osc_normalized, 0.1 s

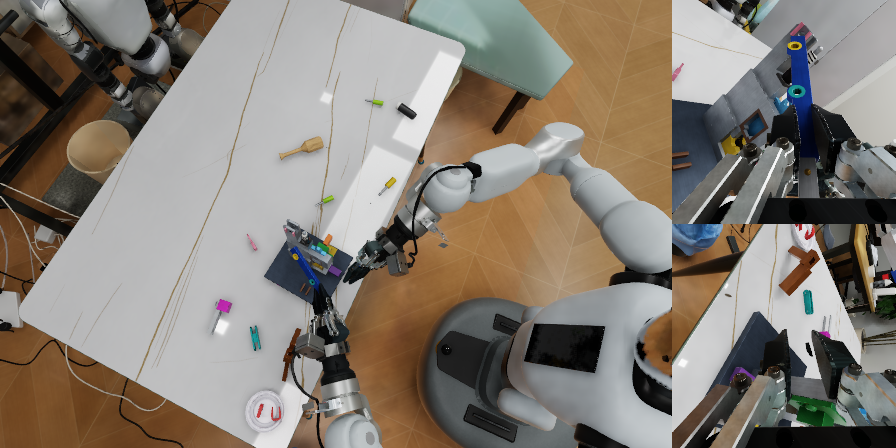R 499 25 127, 39 77 -51, 52 27 81, 22. L 545 85 203, 61 -79 -10, -52 -49 71, 16. Camera 450 205 1100, 13 -28 -95, -91 -41 0

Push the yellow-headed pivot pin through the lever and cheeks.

[-0.007, -0.185, -0.044, 0.037, 0.166, -0.079, 0.44, 0.023, -0.059, 0.101, -0.068, 0.156, 0.067, 1.00]
